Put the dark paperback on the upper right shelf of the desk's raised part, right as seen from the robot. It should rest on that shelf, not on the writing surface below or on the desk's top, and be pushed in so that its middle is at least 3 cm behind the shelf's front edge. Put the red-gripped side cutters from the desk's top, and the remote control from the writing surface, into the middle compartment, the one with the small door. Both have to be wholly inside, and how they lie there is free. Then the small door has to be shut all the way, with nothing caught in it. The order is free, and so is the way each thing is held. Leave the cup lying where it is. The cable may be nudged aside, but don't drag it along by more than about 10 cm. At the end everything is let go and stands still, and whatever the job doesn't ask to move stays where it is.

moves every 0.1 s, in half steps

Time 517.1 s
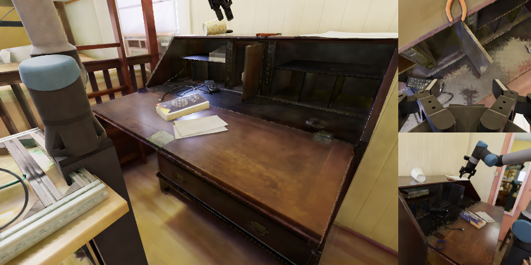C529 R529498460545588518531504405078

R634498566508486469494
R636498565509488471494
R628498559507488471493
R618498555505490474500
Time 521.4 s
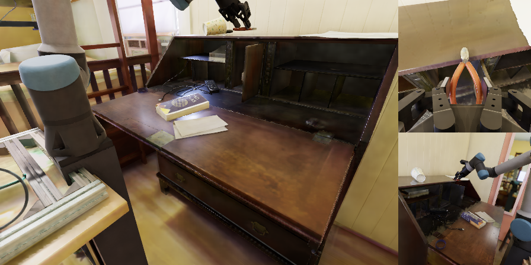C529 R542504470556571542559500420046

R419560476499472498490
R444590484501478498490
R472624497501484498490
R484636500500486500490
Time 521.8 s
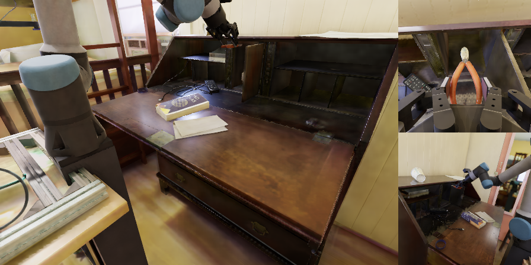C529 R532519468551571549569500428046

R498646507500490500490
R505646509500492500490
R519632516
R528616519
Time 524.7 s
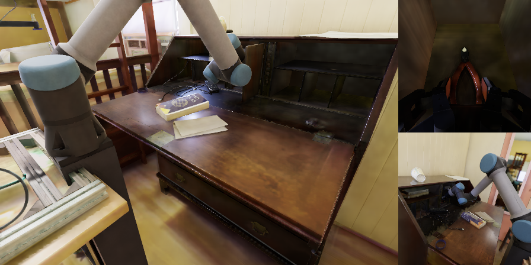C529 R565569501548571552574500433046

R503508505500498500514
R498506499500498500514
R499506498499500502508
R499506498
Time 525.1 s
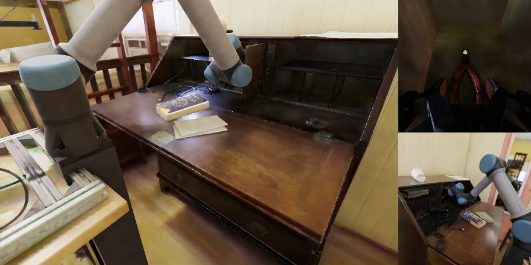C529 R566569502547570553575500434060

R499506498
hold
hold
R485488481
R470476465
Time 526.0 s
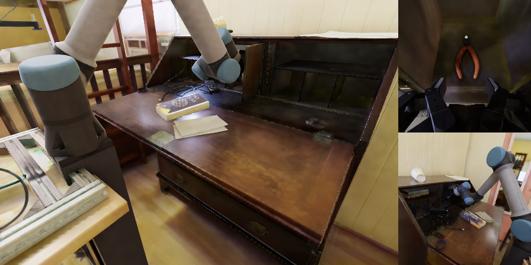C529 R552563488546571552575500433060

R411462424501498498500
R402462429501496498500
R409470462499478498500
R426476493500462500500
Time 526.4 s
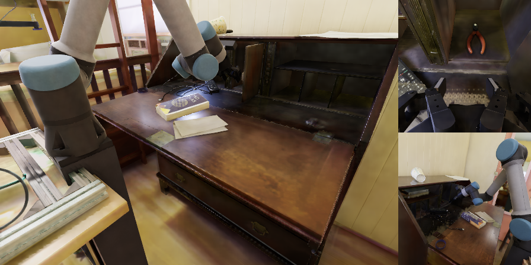C529 R535558479542571556580500440060

R443486528500444500505
R446490539502438499505
R450492546499432498507
R450492546501434498500
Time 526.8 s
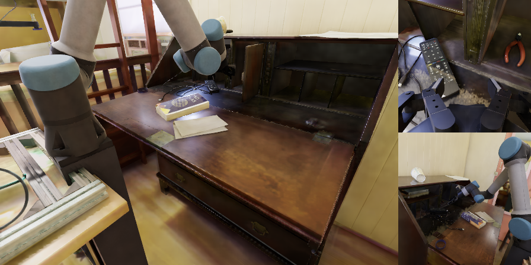C529 R526557485520571567596501471065

R456490543499436498505
R456490543502440499500
R468490534500452500500
R474492526502466499500
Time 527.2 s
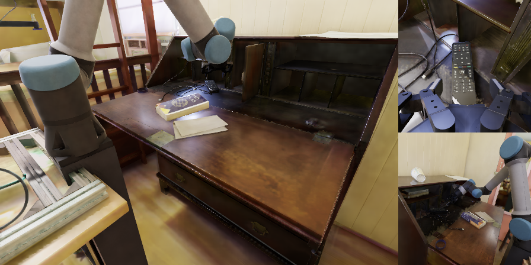C529 R518556493492571570599501511070

R489494513499484498500
R494494508499494498500
R501496502
R499496502
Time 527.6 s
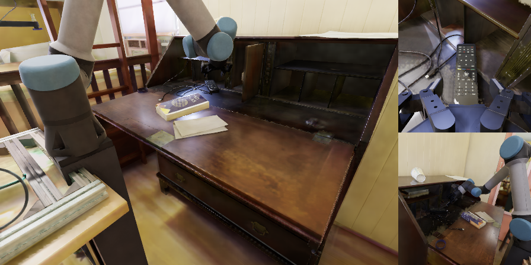C529 R517556494489571569599500515070

R501494502
R501494502
hold
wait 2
R498520509
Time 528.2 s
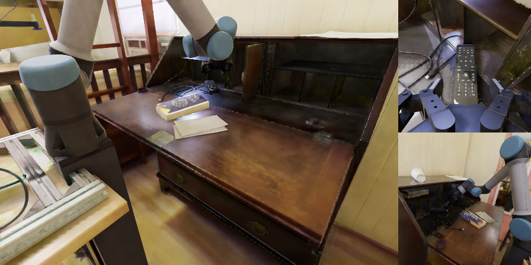C529 R517556494489571569599500515070

R496540518
R494554522
R496554522
R496546518
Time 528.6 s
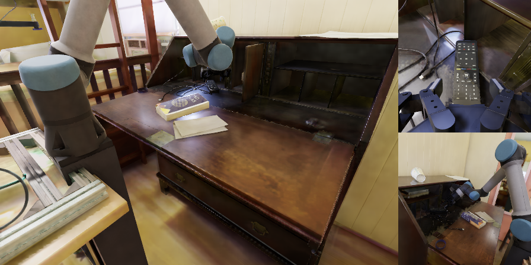C529 R516563497489571570599500515070

R497540513
R498534507
R498534507
R499522504501502502492
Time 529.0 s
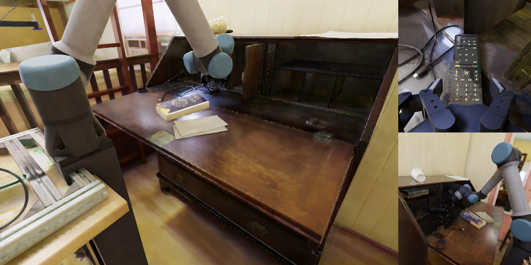C529 R516569499490571570599500515070

R499512502501502502492
R500506500501502502460
R499506498500500500460
R499506498500500500460
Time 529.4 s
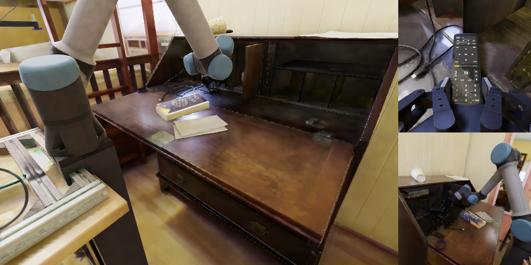C529 R516570500490571570599500515046

R499504498500500500460
R499504498501500502460
R499504498498500501460
R499504498
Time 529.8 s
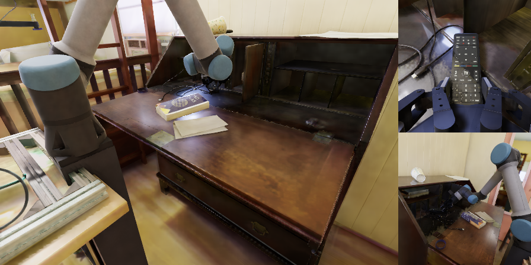C529 R516570500490571570599500515046

hold
hold
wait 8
R501482487
R502462477
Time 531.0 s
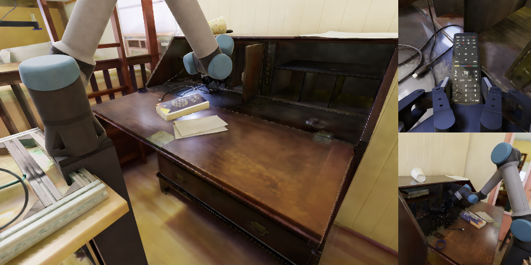C529 R516569498490571570599500515046

R502452462500514500490
R500456454502526499490
R497468441502544499490
R494474433500554500490
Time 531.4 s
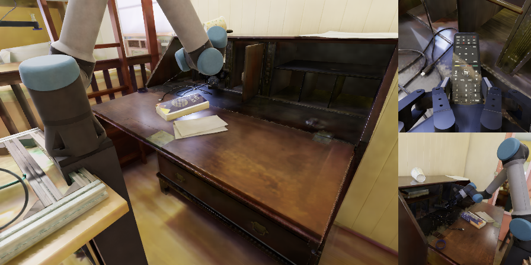C529 R515562490502571571600500496046

R495480429500562500490
R497480428500564500490
R518484429501562498490
R539486428499560498490
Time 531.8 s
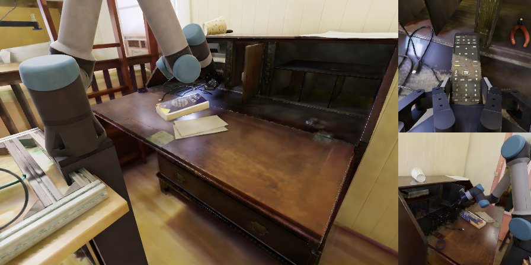C529 R516560477530571564591500458046

R565492433499550498490
R576496436500544500490
R568498453502532499490
R551498466502524499490
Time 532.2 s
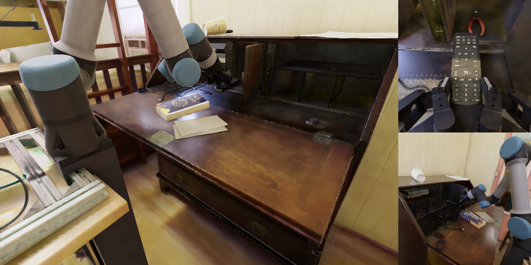C529 R527560466545571554577500436046

R526498483500512500490
R514496492
R504496499
R504494499
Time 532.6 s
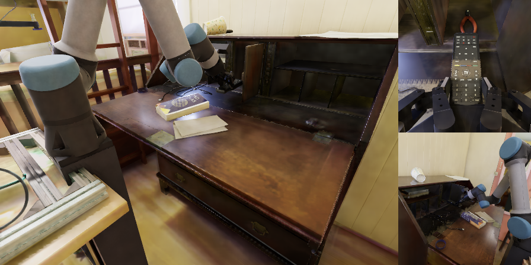C529 R530560465547572552574500433046

R502494499
R502494499
R502496501
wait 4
R520500520
R539502539
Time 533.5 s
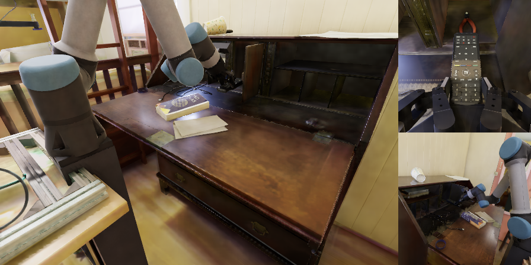C529 R532559467547571552574500433046

R560506563
R567508571
R571510578
R570510576
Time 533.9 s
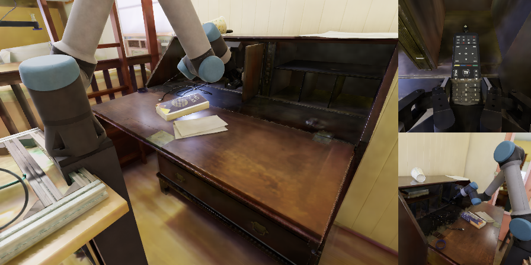C529 R545560479547571552574500433046

R562512568
R553514560
R545514550
R542516549
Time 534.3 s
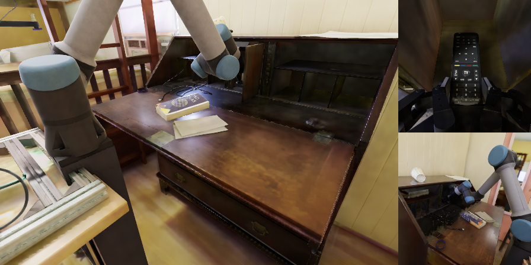C529 R555561490547571552574500433046

R541516545
R542516547
R539516545
R539516545
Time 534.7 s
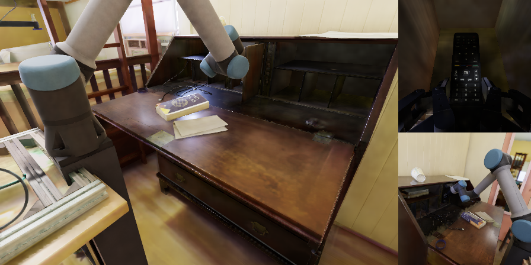C529 R563562498547571552574500433046

R531518537
R522518529
R509516516500500500514
R502510508500500500514
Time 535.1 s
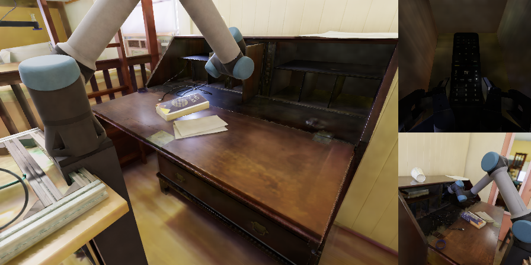C529 R567563503548571552574500433049

R498508501500498500514
R496508501499498502508
R498508501
R498508501
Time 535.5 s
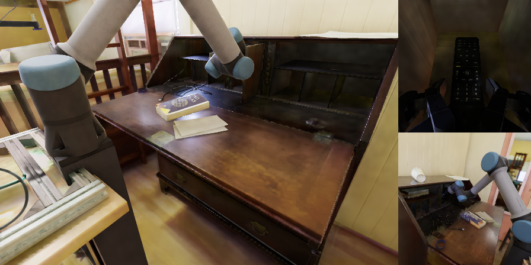C529 R567564503547571552575500433060

hold
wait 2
R485500483
R470500467
R453492446
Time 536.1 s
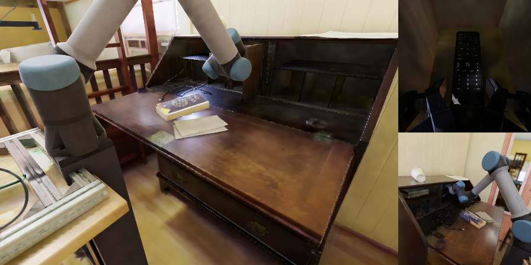C529 R563565499546571552575500434060

R447486440
R438476430
R435474426
R429464422
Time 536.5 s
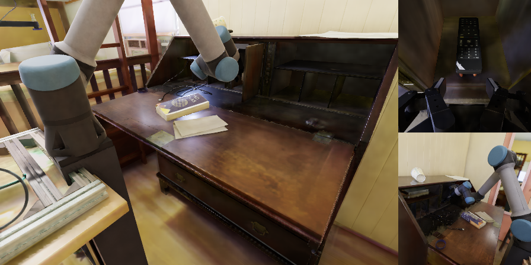C529 R551562487546572552575500434060

R427460420
R430456426
R436460432
R453466448
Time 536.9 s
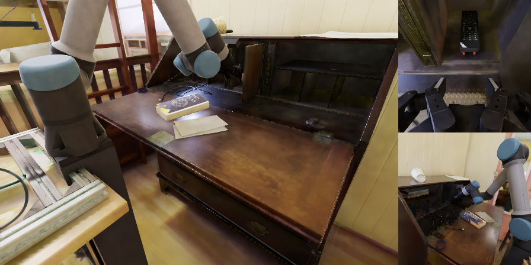C529 R539556476546572552575500434060

R465474462
R485484481
R494492491
R501496498
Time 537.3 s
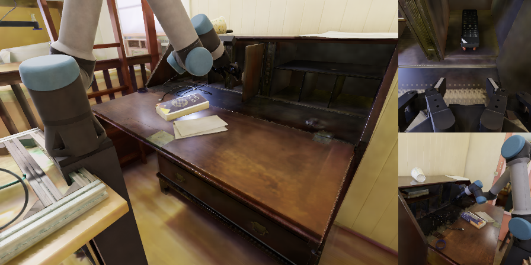C529 R535554471546571552575500434060

R501496498
R501496498
R501496498
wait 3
R485500475
R470502450502496499500
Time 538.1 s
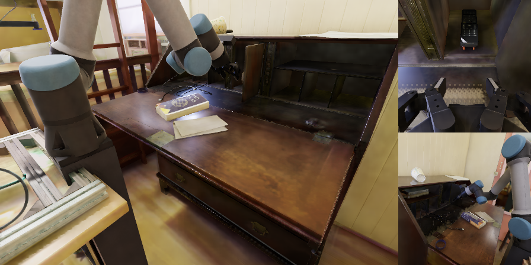C529 R534553469546571553575500434060

R461506415502490499500
R460508399500486500500
R500510390499484498500
R538510395499482498500
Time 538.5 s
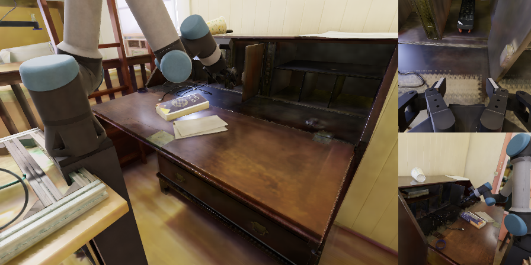C529 R530555451542571557580500441060

R581512400500480500500
R592514403500478500500
R593512430500480500500
R581512453500484500500
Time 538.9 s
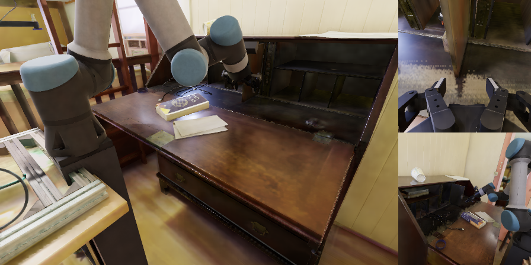C529 R546557435535571562587500452060

R565508501501492502500
R557508526
R546506556
R541508561
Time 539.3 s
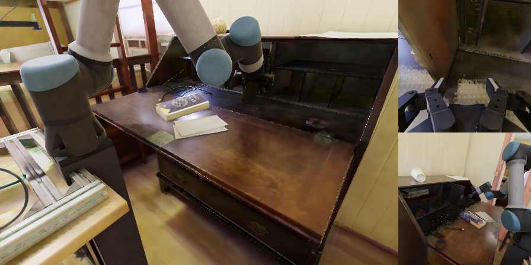C529 R556557440533571563589500453060

R502506570498512501500
R469506568498522501500
R444504571500532500500
R446502570502534499500
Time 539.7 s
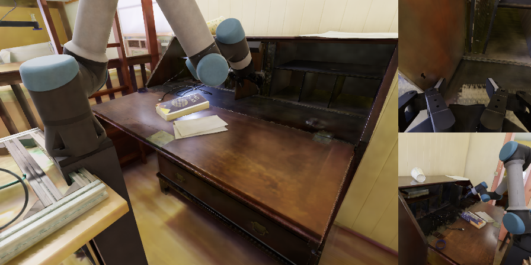C529 R551558452542571557581499441060

R452502577501538502500
R459504579501538502500
R471506586501540502500
R480506588500542500500
